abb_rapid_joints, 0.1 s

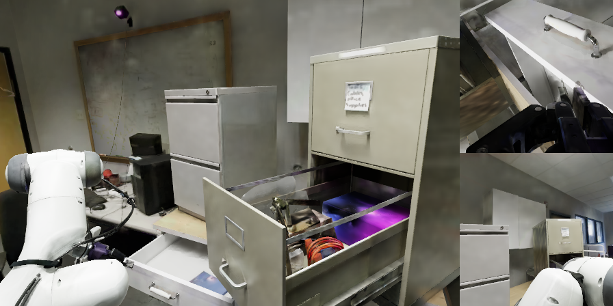R joints 55 38 10 -111 -53 90 97, 364 306 9, 45 -80 -39, 26 54 -80, 8. Camera -190 -546 674, 81 53 -23, 54 -84 -4
MoveAbsJ [55.3,38.4,10.0,-111.1,-53.3,90.0,97.5], vmax, fine, tool0;
g_MoveTo 7.6;

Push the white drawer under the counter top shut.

MoveAbsJ [58.9,36.6,9.5,-125.9,-69.6,103.1,114.3], vmax, fine, tool0;
g_MoveTo 3.4;
